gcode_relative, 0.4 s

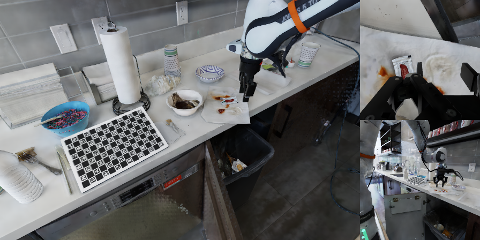R 609 -30 75, 3 -2 -100, -84 53 -3, 57. Camera 167 508 525, 66 -37 -65, -52 -85 -5

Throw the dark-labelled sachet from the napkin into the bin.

G91 G1 X23.3 Y-3.0 Z-5.4 A-0.2 B0.4 C4.3 S57.5
